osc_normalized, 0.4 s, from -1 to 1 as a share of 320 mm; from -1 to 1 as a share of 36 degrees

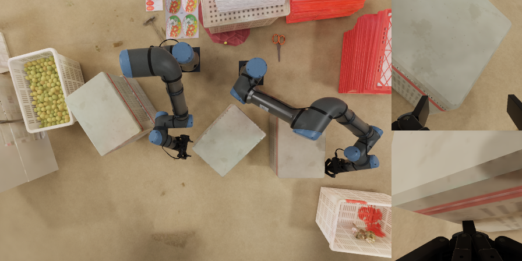R -528 -827 152, -52 47 -71, 85 19 -50, 0. L -564 52 303, -24 -62 -74, -91 -11 39, 88. Camera -242 -56 1617, -15 8 -99, 21 -97 -11

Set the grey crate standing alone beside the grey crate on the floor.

[-0.033, 0.045, -0.001, -0.003, 0.002, -0.070, 0.99, 0.000, 0.000, 0.000, 0.000, 0.000, 0.000, -1.00]
